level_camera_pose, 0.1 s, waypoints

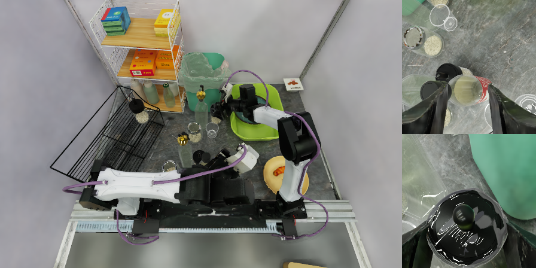R 62 751 579, -82 39 41, 47 5 88, 61. L 60 580 227, 34 49 80, 76 36 -54, 39. Camera 859, -2 86 50, 100 2 0
R515688395418539541547505588061 L515645307534549580576536446039

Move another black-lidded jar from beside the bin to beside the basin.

R521666393417536542546501589020 L515645307534549580576536445040
